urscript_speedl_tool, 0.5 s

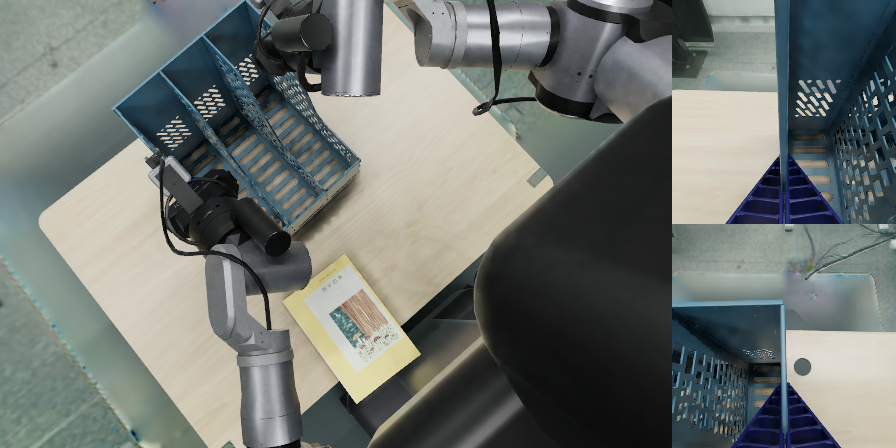R -93 741 414, -44 77 46, 73 0 69, 3. L -248 828 217, -55 58 60, 73 -1 68, 3. Camera 978, 0 99 17, 100 0 0

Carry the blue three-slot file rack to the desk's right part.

speedl(in_tool([-0.015, 0.115, -0.112, -0.28, 0.01, 0.34]), a=5) # right
rq_move(255) # right
speedl(in_tool([0.078, 0.114, -0.021, -0.36, -0.01, 0.26]), a=5) # left
rq_move(255) # left
